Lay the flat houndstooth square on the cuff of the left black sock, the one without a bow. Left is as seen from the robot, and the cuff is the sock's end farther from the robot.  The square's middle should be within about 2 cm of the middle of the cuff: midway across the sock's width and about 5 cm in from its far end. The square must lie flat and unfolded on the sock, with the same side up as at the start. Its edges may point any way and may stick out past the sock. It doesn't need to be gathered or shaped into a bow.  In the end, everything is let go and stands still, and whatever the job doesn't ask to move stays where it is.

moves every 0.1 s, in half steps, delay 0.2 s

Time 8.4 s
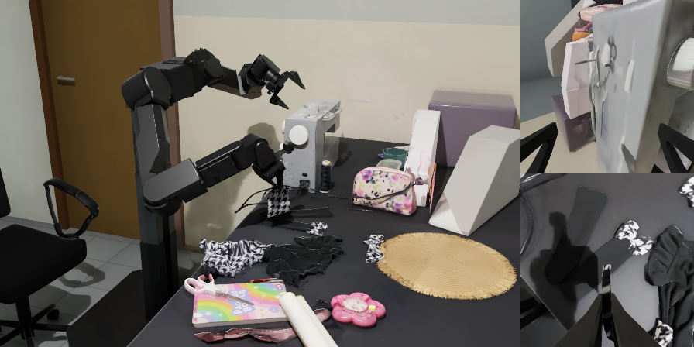C520 R515661661543587526551500414008e425648622 L534615777574561473442579518100e484611862

hold
hold
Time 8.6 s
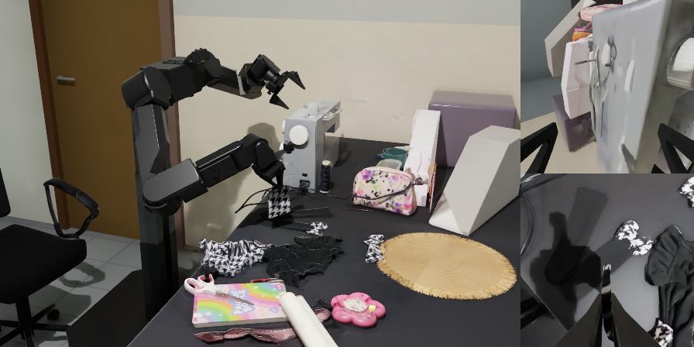C520 R515661661543587526551500414008e425648622 L534615777574561473442579518100e484611862

hold
hold
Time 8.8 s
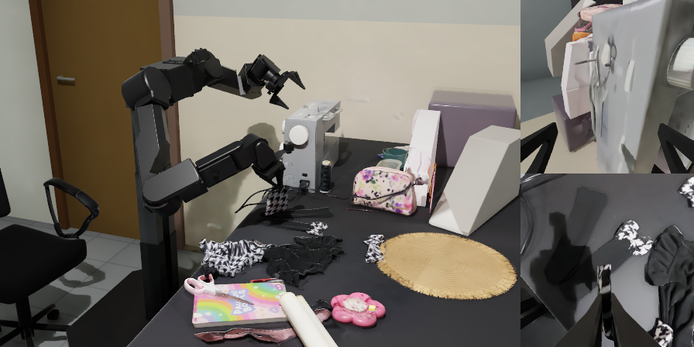C520 R515661661543587526551500414008e425648622 L534615777574561473442579518100e484611862

hold
hold
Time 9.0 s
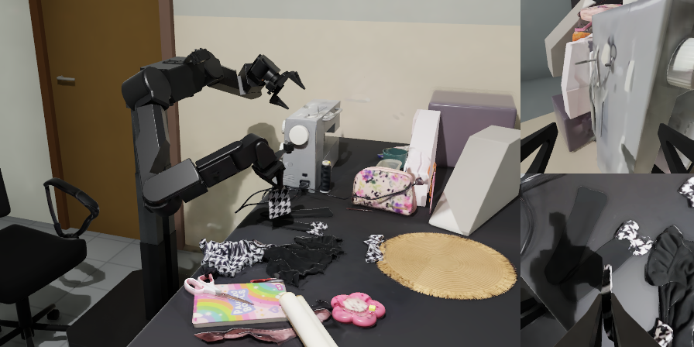C520 R515660661543587526551500414008e425648622 L534615777574561473442579518100e484611862

hold
hold
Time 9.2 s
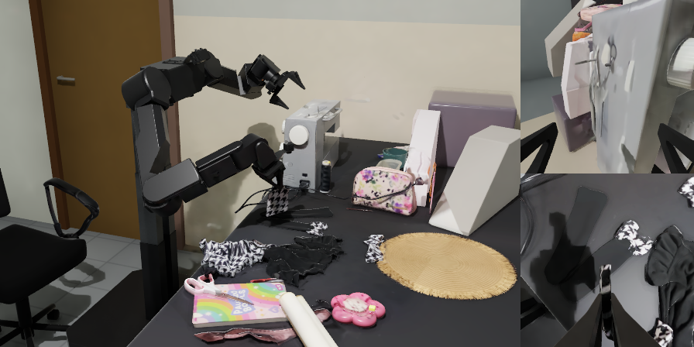C520 R515660661543587526551500414008e425648622 L534615777574561473442579518100e484611862

hold
hold
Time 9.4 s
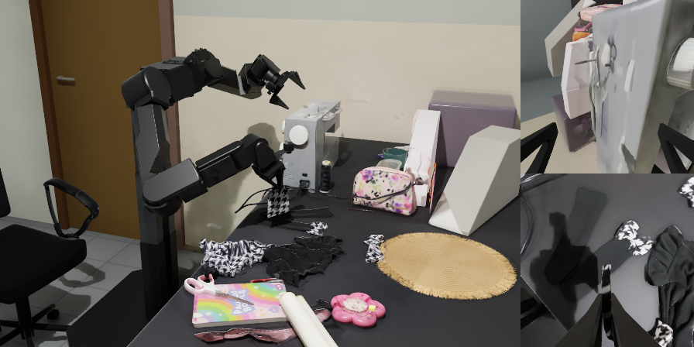C520 R515660661543587526551500414008e425648622 L534615777574561473442579518100e484611862

hold
hold
